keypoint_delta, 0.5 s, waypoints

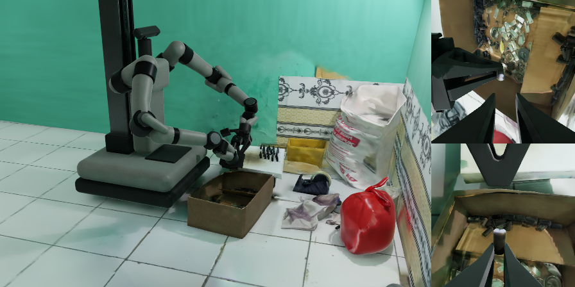R 90 740 1714, 23 73 65, 94 0 -33, 9. L 109 692 1772, -21 75 -62, 24 66 71, 21. Camera 918, 0 34 94, 100 0 0

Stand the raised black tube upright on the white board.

R498496504509496502500496504 L497508492501502501498495495
